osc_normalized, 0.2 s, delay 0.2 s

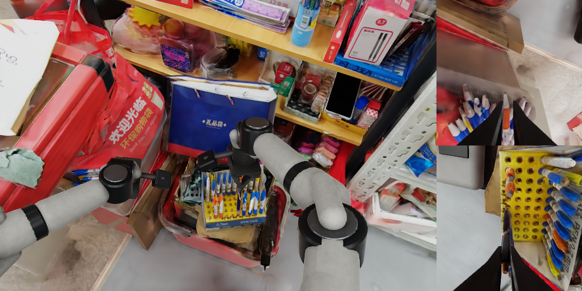R 476 -154 99, -33 0 -94, 93 15 -33, 8. L 474 142 50, 3 14 -99, -100 1 -3, 9. Camera 101 -82 970, 49 -1 -87, 1 -100 2

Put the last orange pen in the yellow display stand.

[0.001, 0.001, 0.001, -0.001, -0.002, -0.004, 0.95, 0.005, -0.002, 0.002, 0.000, 0.000, 0.000, 0.79]
